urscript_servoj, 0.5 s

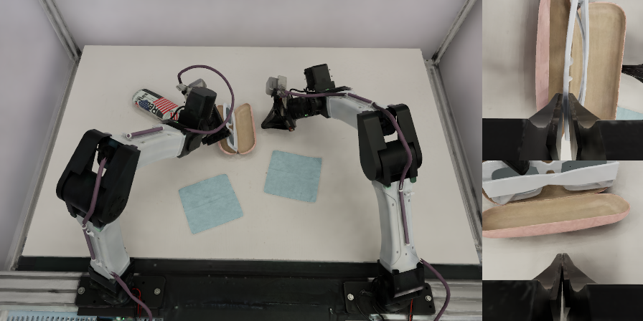R joints 16 134 95 -18 -62 -50, 453 -25 35, 1 92 -39, 100 -2 -2, 0. L joints -27 105 61 5 -4 -45, 416 82 52, 67 -27 -69, 17 -86 49, 4. Camera -176 17 938, 49 2 -87, 3 -100 -1
servoj([0.2867, 2.3364, 1.6598, -0.3059, -1.0812, -0.8813]) # right
rq_move(255) # right
servoj([-0.4747, 1.8378, 1.0622, 0.0866, -0.0693, -0.7880]) # left
rq_move(242) # left

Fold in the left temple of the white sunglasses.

servoj([0.2867, 2.3364, 1.6598, -0.3039, -1.0752, -0.8801]) # right
servoj([-0.4716, 1.8347, 1.0580, 0.0906, -0.0592, -0.7885]) # left
rq_move(196) # left
